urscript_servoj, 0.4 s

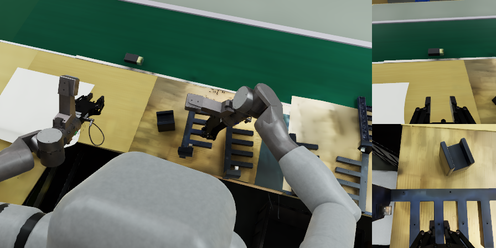R joints 52 20 -65 -69 -2 31 66, 453 9 76, -4 45 -89, 100 6 -2, 14. L joints 27 80 14 -119 -73 -5 31, 441 366 163, 88 -2 -47, -2 -100 0, 32. Camera -1 -49 1025, 44 12 -89, 25 -97 0
servoj([0.9081, 0.3544, -1.1297, -1.2127, -0.0263, 0.5327, 1.1577]) # right
rq_move(203) # right
servoj([0.4735, 1.3951, 0.2466, -2.0840, -1.2805, -0.0854, 0.5405]) # left
rq_move(138) # left

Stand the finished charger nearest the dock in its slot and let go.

servoj([1.1616, 0.1886, -1.3773, -1.0664, -0.0409, 0.4667, 1.2994]) # right
rq_move(255) # right
servoj([0.4900, 1.3842, 0.2147, -2.1084, -1.3065, -0.0751, 0.6043]) # left
rq_move(140) # left
